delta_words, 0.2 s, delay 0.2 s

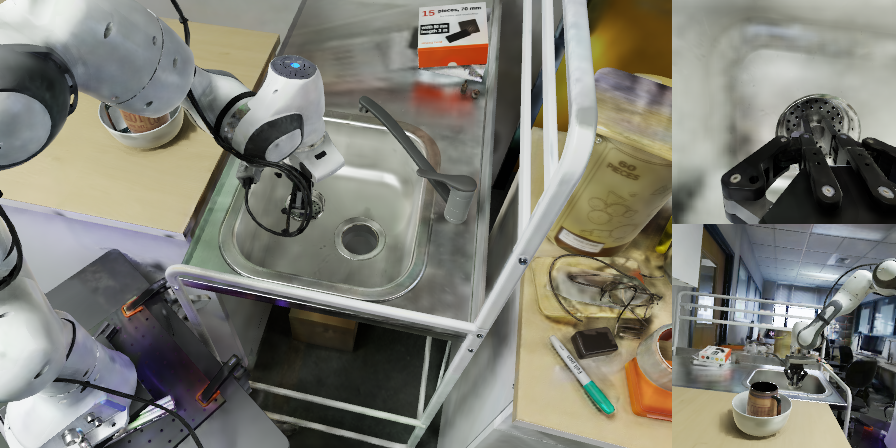R -63 826 618, 0 100 -1, 11 1 99, 18. Camera 809, 0 82 57, 100 0 0

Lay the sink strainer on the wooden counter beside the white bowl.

R left 147 up 62 away 2 tipaway 1 close 18
